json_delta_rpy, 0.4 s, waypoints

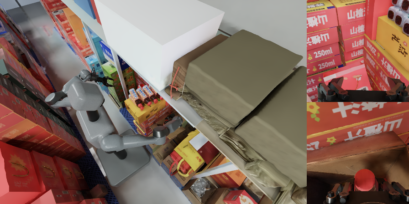R 605 -123 324, 1 47 -88, 99 -15 -7, 38. L 296 451 643, 76 -31 -57, -37 -93 1, 89. Camera 97 -615 1795, 30 46 -84, 83 -56 0

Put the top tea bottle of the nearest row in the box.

{"right": {"position": {"x": 0.2, "y": 15.3, "z": -16.1}, "rotation": {"roll": 0.0, "pitch": 0.1, "yaw": 0.0}, "grip": 0.00}}
